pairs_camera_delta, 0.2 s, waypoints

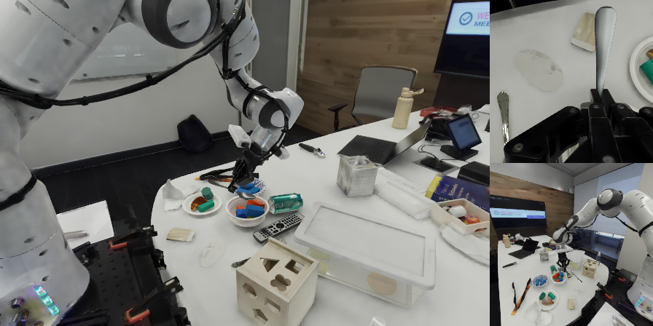R -41 80 910, -55 80 24, -25 -43 87, 7. Camera 646, -1 -89 -45

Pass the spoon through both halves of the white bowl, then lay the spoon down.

position x=+18 y=+19 z=+14 rotation rx=-0.6 ry=-0.5 rz=-0.2 grip=-6
